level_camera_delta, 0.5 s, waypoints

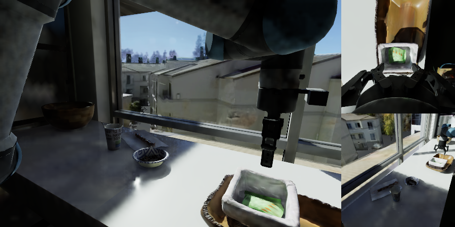R 228 184 396, 0 100 -1, -52 0 -85, 85. Camera 380, 0 22 98, 100 -2 0

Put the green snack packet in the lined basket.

R500503499500499501501
